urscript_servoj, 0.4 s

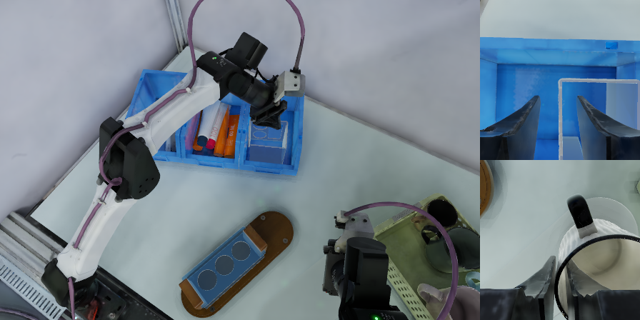R joints 28 90 53 -19 1 1, 324 -141 79, 52 25 -81, 43 -90 0, 8. L joints -9 149 145 -51 38 43, 580 127 116, 35 -69 -64, -90 -44 -2, 36. Camera 149 -28 770, 38 24 -89, 52 -86 -2
servoj([0.4825, 1.5632, 0.9265, -0.3237, 0.0111, 0.0250]) # right
rq_move(231) # right
servoj([-0.1560, 2.6037, 2.5264, -0.8939, 0.6698, 0.7510]) # left
rq_move(148) # left

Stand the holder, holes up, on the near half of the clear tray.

servoj([0.4822, 1.5752, 0.9237, -0.3301, 0.0078, 0.0271]) # right
rq_move(255) # right
servoj([-0.1579, 2.6455, 2.5360, -0.8935, 0.6599, 0.7394]) # left
rq_move(150) # left
